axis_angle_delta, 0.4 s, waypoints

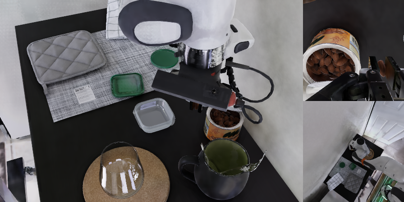R 658 -218 97, 10 10 -99, -72 70 0, 12. Camera 403 -628 621, 23 64 -73, 94 -34 0

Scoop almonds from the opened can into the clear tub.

position: -7.6 5.9 -3.6; rotation: 0.41 0.91 0.08 0.5; gripper: 0.0
